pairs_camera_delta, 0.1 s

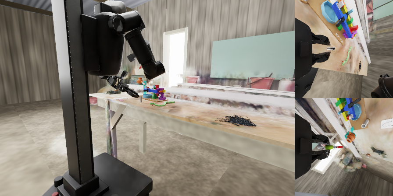R -28 -324 1380, 8 26 96, -54 -80 26, 19. L -81 -12 1235, 84 54 -13, -26 18 -95, 28. Camera 258, 0 -98 -18

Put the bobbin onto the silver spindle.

R: position x=+0 y=+0 z=+0 grip=-14 | L: position x=+4 y=+3 z=-1 rotation rx=-0.1 ry=+0.0 rz=+0.0 grip=+13
